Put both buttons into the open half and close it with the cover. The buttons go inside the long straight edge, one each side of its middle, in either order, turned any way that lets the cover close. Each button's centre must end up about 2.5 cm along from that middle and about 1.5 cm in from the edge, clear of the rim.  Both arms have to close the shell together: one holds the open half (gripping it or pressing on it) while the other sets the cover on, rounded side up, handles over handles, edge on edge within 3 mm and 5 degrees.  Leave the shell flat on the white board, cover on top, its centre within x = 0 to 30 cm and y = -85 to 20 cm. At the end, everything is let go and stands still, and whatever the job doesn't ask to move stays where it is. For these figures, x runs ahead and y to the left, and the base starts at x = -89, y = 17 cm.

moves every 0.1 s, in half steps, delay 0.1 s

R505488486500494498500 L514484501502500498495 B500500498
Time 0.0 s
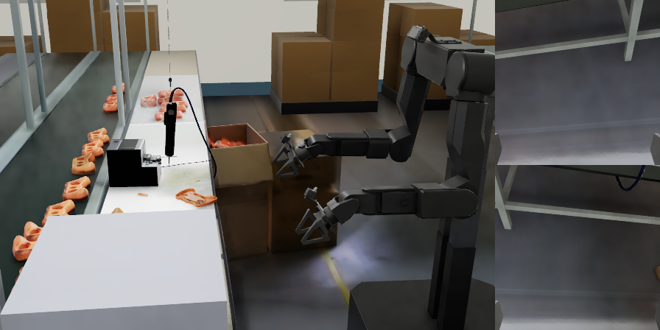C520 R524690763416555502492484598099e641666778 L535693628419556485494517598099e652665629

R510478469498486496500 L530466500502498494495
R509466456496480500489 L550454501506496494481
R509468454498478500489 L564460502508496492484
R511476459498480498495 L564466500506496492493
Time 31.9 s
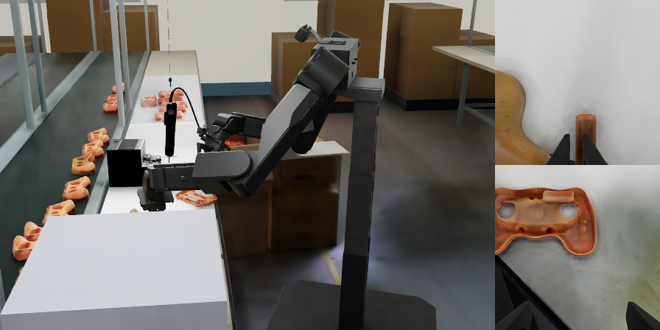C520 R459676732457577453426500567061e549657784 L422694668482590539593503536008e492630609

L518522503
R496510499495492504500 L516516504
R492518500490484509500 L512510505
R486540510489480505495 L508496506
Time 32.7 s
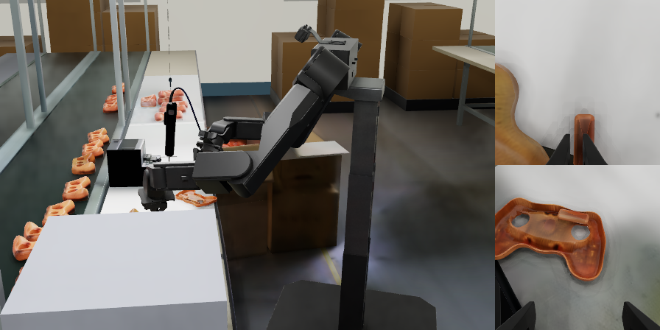C520 R454681730463560429411497545056e542651790 L424692669485592536592500539008e493631608

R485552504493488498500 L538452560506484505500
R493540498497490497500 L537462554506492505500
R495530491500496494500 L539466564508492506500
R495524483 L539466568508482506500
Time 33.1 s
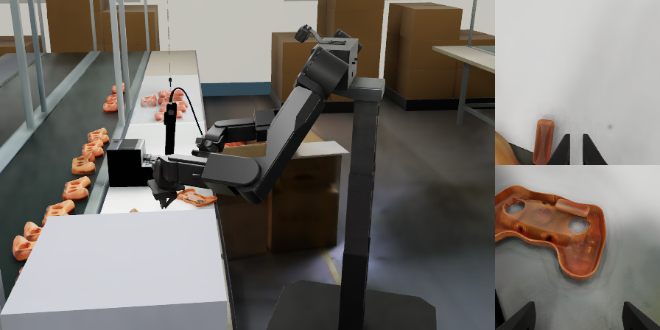C520 R452687731467558425408499539056e536647791 L430688674481592533587500550008e498636608

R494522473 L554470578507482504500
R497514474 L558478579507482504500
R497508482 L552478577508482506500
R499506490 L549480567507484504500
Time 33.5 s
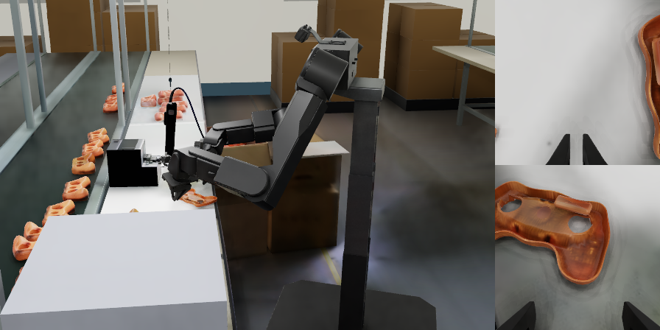C520 R451690729468558425408499539056e535647790 L439687685475592529577501564008e504644612

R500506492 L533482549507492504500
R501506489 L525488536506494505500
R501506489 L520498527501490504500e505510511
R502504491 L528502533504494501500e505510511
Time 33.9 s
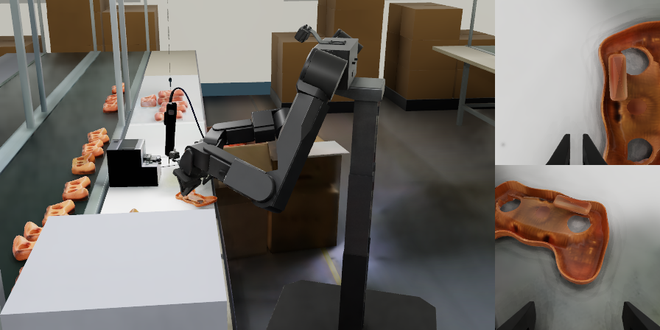C520 R451690729468558425408500539056e534647789 L445686692470592527568500574008e509651618

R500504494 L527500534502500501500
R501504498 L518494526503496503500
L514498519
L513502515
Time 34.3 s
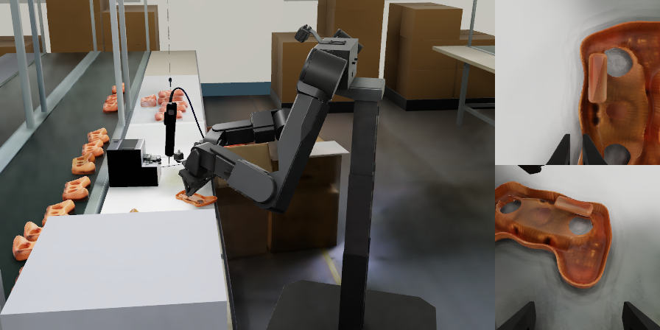C520 R451690728468558425408500539056e534647789 L448688696469591526566501575008e510652620

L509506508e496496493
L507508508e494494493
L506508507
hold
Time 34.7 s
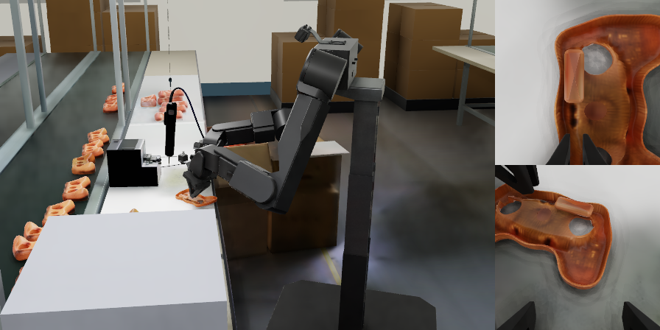C520 R451690728468558425408500539056e534647789 L451690699469591528567500574008e510653620

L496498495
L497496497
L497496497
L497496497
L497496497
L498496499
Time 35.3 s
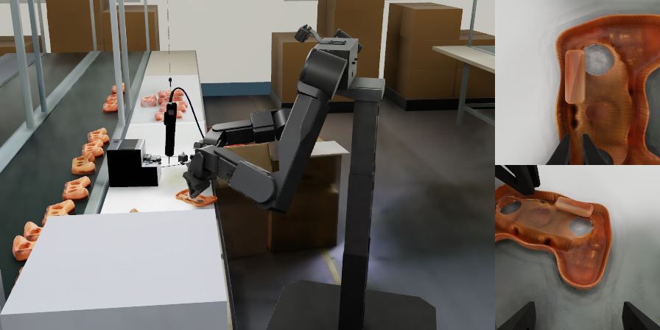C520 R451690728468558425408500539056e534647789 L451691698469591528567500574008e510652620

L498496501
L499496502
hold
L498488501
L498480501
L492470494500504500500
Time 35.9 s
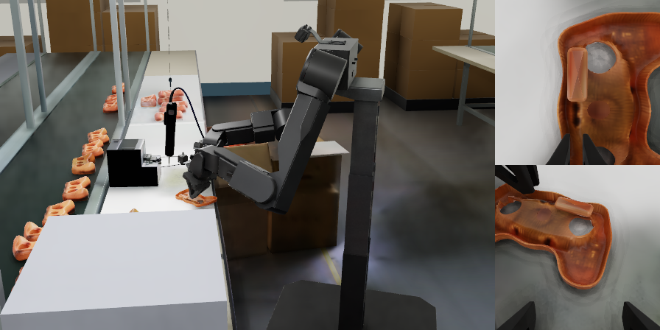C520 R451690728468558425408500539056e534647789 L451690698469591527567500575008e510652620

L484462488500508500500
L458458469496514501509
L442458457495520497509e440438459
L443472456494510500506e449446467
